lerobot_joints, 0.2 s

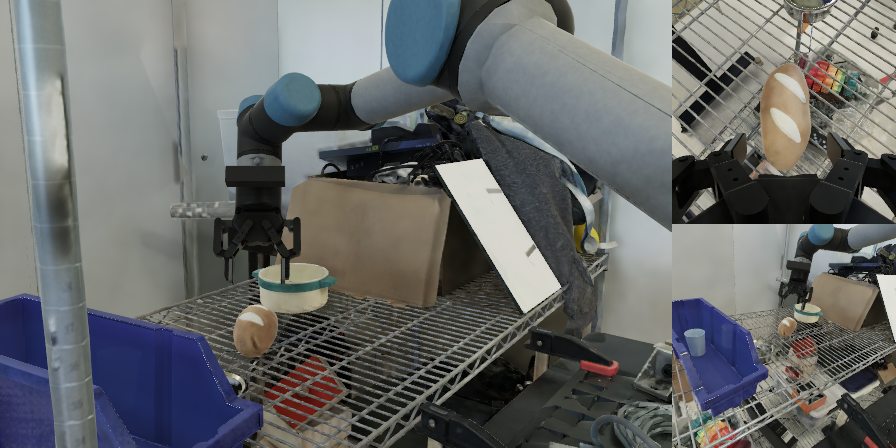R joints -195 -26 39 -77 -76 -153, 774 -10 90, -34 35 -87, 71 70 0, 72. Camera 61 604 368, 65 -73 -20, -75 -67 0
{"j1.pos": -195.4, "j2.pos": -26.2, "j3.pos": 39.0, "j4.pos": -77.0, "j5.pos": -75.7, "j6.pos": -153.5, "grip.pos": 85}

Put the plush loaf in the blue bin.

{"j1.pos": -195.8, "j2.pos": -25.2, "j3.pos": 37.8, "j4.pos": -76.0, "j5.pos": -75.4, "j6.pos": -152.6, "grip.pos": 85}
